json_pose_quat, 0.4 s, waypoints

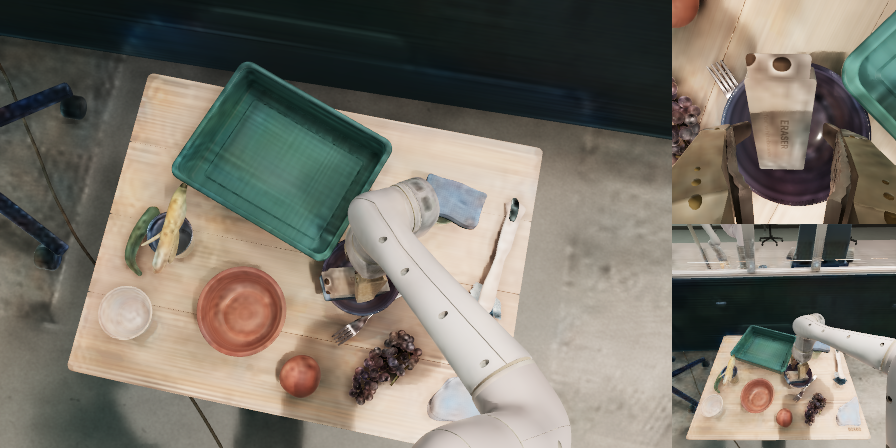R 568 -93 101, -22 18 -96, 91 38 -13, 76. Camera 378 -79 1407, 21 3 -98, 15 -99 1
{"arm": {"position": [0.568, -0.093, 0.101], "rotation": [0.142, -0.555, -0.819, -0.014], "gripper": 0.076}}

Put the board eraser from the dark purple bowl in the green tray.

{"arm": {"position": [0.561, -0.088, 0.073], "rotation": [0.142, -0.555, -0.819, -0.013], "gripper": 0.075}}
